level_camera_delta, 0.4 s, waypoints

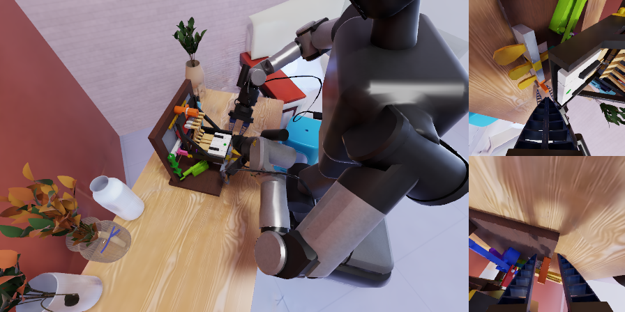R -4 742 631, -32 82 -48, 95 29 -14, 37. L 0 643 485, -38 70 60, -73 -63 26, 0. Camera 796, -1 83 56, 100 1 0

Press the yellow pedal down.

R500500500500500500499 L510574490500501498500
